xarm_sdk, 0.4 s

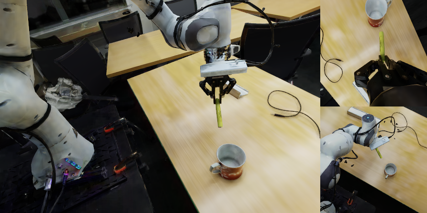R 587 -82 163, -7 -18 -98, -84 54 -4, 17. Camera 240 -487 628, 20 72 -66, 89 -41 -18
arm.set_servo_cartesian([587.3, -81.6, 163.2, -177.6, -11.0, -123.4])
arm.set_gripper_position(169)

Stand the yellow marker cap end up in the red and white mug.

arm.set_servo_cartesian([545.6, -172.8, 226.7, -177.8, 17.4, -131.5])
arm.set_gripper_position(0)
